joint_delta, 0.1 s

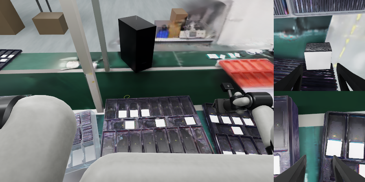R joints 12 37 18 -118 31 69 -8, 491 -373 90, 52 1 -85, 1 -100 -1, 41. L joints -1 95 -45 -93 -1 3 -30, 228 544 4, -3 9 -100, -96 -28 0, 52. Torso joints 720. Base. Camera 62 56 656, 69 -1 -73, 1 -100 2

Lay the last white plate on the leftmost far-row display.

R500500500500500500500501 L502495505507499494500507 B500500500
